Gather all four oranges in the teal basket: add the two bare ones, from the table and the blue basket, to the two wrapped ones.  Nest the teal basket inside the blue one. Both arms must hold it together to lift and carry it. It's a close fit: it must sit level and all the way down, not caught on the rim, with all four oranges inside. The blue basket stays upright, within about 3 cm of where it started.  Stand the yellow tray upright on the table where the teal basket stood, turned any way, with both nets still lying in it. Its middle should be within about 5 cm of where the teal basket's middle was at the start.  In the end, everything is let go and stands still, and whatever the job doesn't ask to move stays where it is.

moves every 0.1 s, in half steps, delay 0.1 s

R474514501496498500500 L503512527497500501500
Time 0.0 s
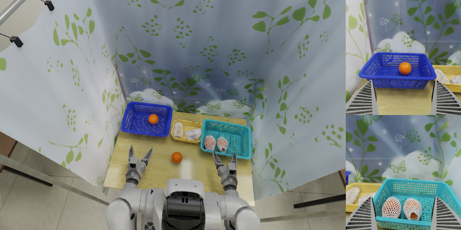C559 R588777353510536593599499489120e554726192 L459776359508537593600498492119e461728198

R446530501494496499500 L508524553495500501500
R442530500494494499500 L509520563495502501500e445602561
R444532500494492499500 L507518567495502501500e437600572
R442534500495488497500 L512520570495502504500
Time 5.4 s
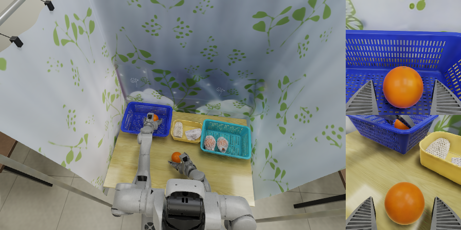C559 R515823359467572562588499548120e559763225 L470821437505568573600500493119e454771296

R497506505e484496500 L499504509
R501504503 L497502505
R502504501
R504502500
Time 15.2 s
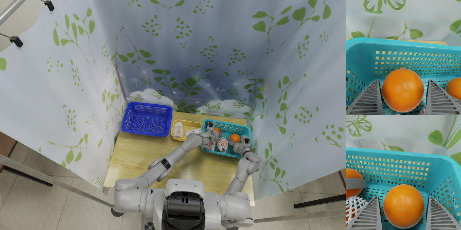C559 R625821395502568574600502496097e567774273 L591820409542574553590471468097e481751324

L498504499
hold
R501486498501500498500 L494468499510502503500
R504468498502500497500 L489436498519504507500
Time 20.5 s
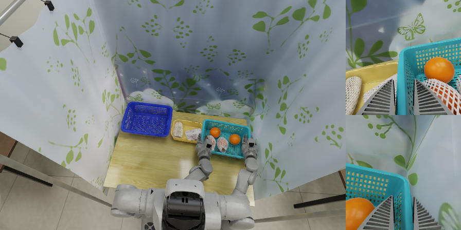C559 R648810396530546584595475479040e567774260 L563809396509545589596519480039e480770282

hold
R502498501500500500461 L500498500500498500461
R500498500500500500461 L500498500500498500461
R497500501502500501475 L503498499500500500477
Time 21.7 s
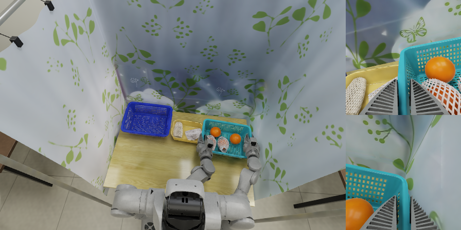C559 R649805395529546584595475481027e569774260 L562804394506546589596520483024e483770281

R497490505 L502490501e508498491
R497492505 L503490502
R498492503 L502490504
R498492503 L502490504
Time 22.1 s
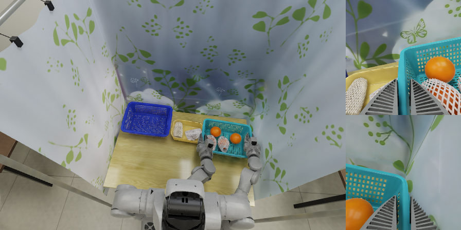C559 R649804396529546584595475481027e570774260 L562803394506546589596520483024e484769279

R498492503 L502492504
R498490503 L502492504
R493466508503496499490 L498466499501498498490
R490442513503494499490 L496442495501494498490
R472408523503490499490 L479408492501490498490
R457390530503488499490 L463392492501488498490
R432390541504486498490 L441394498502486497490e529488466
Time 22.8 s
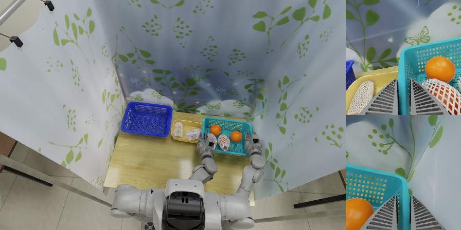C559 R646793397525547585596476485026e573774262 L559792393502546589597521487024e487768277

R417402542502488497490 L427406501502488497490e522490467
R421428535501490498490 L431434503499490497490
R432446529503492499490 L440452506499494497490
R434456528503494499490 L444460509501494498490
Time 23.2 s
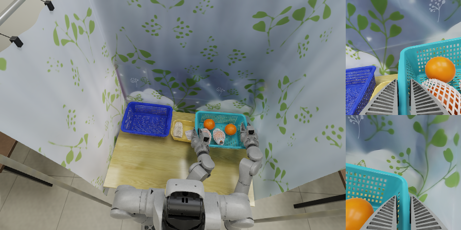C559 R631778404519546587597475492027e578774267 L545776393495545589598521495024e490767273

R453464521 L461470507
R451468520503496499490 L459476510
R439470524 L448476513501498498490e493504496
R428464527503496499490 L437470516e494502499
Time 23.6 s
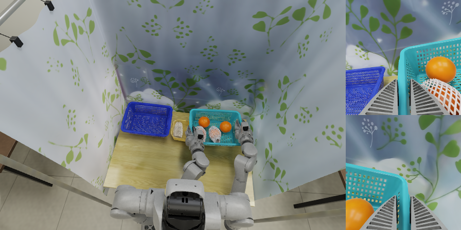C559 R619773409517546587597475495027e577774271 L533771395493545589598521497024e488768273

R449470519 L458478508
R449474519502496501490 L457480509499498497490
R440474523 L447480515
R432468525503496499490e468496530 L440476518501498498490
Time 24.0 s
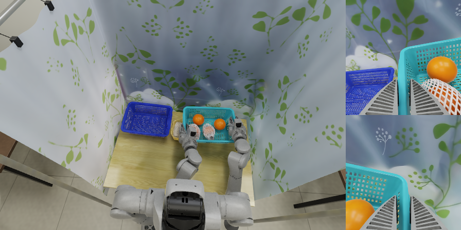C559 R610771412515547587597476496027e575774274 L524768396492546588598521499024e487769273

R440470523e463496527 L449478516
R443478522 L452482514
R437484521 L446488512e512496484
R434482521 L442488515500498496490
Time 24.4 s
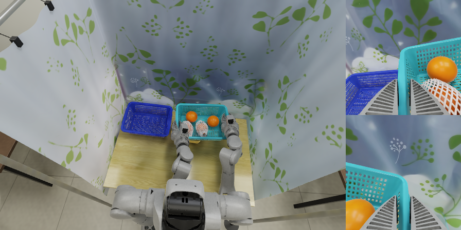C559 R597767416514546588597475498026e568773279 L511765400491545589598521500024e486769273

R430480524 L439488517
R427482524502498501490 L436486518
R439484520 L449486516
R439482520 L448486518
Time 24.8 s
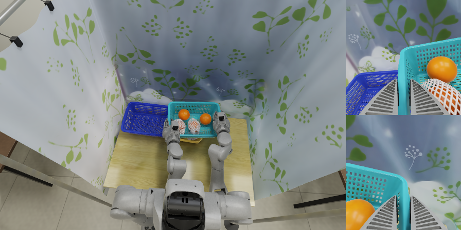C559 R584765420513546588597475498026e557771282 L498764403490546588598520501024e486769273

R431484522e432478509 L440486523
R428484523e427474506 L436484522
R428484523 L435482524
R426486523 L434484526
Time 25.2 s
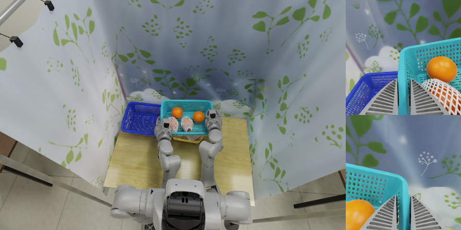C559 R573764423514546588597475498026e547767283 L487763406491546588598519500023e483770276

R424486522 L431484526
R447486515e449474495 L454484519
R447488515502502501490e449472493 L454484519503502502490e495500509
R434492517 L442488524e490502508
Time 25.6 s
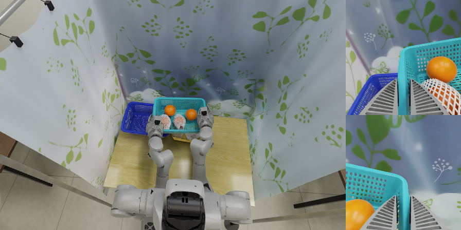C559 R560763427514546588597475497026e536762283 L474762410491546589598519500023e477771281

R423494520 L432492525502502501490
R447492515 L454488519
R445492514 L453488521
R437494516503502499490 L441492525503504499490e478502517
